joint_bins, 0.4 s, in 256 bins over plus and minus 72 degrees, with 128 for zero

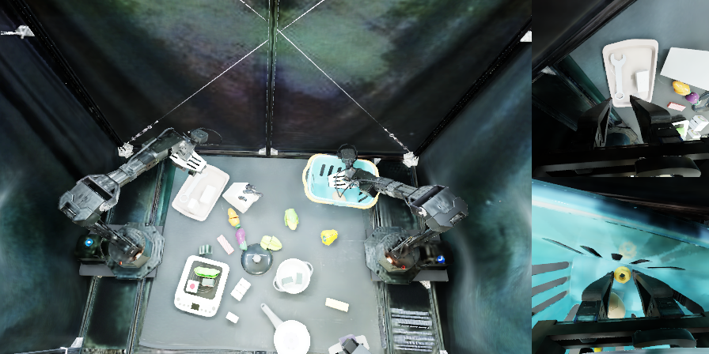R joints -55 1 47 -22 26 48, 282 -303 23, 34 4 -94, 11 -99 0, 33. L joints 54 0 21 1 68 -7, 271 282 127, 0 0 -100, -48 -88 0, 32. Camera -242 4 1248, 41 0 -91, 1 -100 1

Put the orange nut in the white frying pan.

132 112 123 136 148 118 0 128 128 128 128 128 128 134
